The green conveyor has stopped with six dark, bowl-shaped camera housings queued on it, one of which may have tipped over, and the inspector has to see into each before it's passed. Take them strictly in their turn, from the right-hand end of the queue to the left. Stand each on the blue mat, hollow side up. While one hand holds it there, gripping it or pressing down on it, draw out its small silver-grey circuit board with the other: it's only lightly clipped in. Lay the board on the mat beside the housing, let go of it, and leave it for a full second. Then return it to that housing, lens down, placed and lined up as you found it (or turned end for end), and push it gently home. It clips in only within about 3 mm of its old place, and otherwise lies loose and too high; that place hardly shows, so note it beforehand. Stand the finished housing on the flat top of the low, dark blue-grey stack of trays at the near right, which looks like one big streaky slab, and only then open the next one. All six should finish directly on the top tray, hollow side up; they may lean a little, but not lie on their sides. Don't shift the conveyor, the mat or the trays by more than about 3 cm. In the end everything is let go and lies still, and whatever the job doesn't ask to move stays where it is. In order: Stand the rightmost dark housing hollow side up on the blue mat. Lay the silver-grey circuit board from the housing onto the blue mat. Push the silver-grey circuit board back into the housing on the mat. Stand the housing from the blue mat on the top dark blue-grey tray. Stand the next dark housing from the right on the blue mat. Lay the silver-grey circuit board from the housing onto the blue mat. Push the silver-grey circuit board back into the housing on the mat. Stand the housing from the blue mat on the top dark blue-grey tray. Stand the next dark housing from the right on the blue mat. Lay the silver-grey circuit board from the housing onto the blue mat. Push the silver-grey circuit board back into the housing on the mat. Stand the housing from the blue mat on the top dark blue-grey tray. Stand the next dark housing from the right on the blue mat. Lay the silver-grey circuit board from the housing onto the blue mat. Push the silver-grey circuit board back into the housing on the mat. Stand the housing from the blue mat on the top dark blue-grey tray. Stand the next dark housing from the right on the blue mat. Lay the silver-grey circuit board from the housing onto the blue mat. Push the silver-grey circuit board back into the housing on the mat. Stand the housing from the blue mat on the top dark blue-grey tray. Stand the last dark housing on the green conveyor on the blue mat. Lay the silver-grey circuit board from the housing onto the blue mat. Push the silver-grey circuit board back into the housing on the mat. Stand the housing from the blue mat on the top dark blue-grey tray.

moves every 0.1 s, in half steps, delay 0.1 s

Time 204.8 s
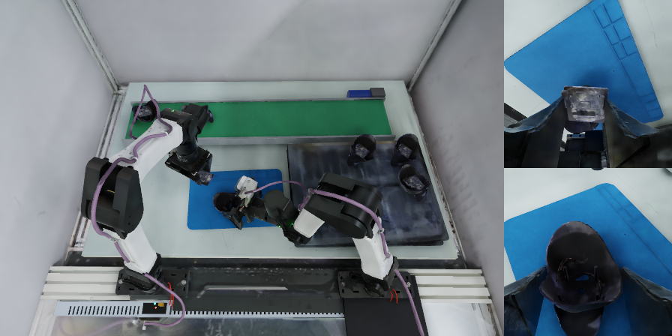C560 R478731353414521546546499589076 L460715366493600505548499588039

R499514496496498495490 L584504429484504469490
R500514497496498495490 L577530442485502471490
R502514499496498495490 L563540465491498472490
R502514499496498495490 L555542486497496472490
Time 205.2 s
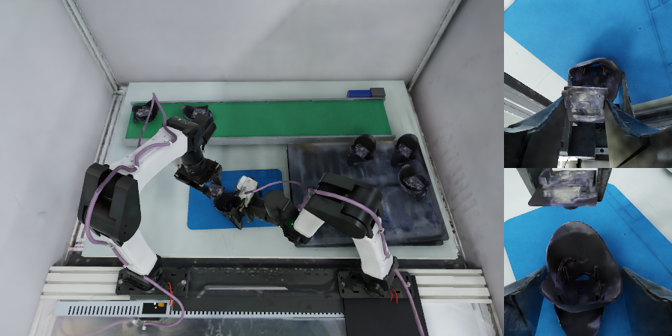C560 R478731353414521546546499589076 L470716355505600495551502586039

R500514497496498495490 L548538497499496476490
R499514496496498495490 L543526500500498480490
R499514496496498495490 L537524502501498484490
R500514497496498495490 L530524500499498488490
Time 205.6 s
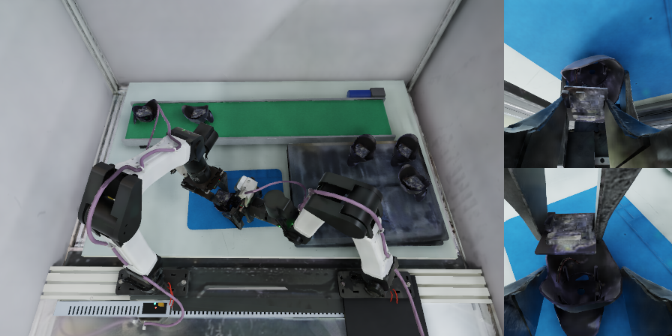C560 R478731353414521546546499589076 L475721353514599494550498587039

R500514497496498495490 L525528496498500491490
R500514497496498495490 L524528495497500492490
R500514497496498495490 L522528496496500495490
R500514497496498495490 L522528496496500495490
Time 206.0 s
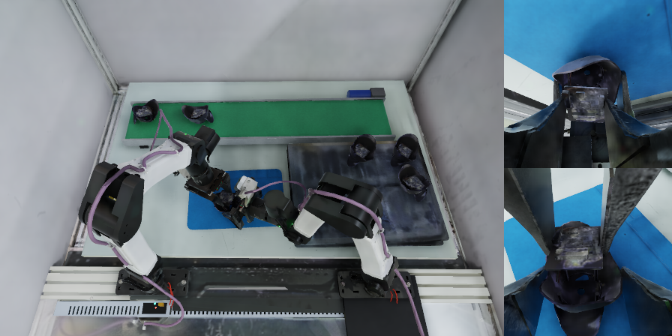C560 R478731353414521546546499589076 L477724353518598495549495587039

R500514497496498495490 L521528494495500496490
R500514497496498495490 L518522494495500496490
R500514497496498495490 L514518495495498496490
R500514497496498495490 L511512494
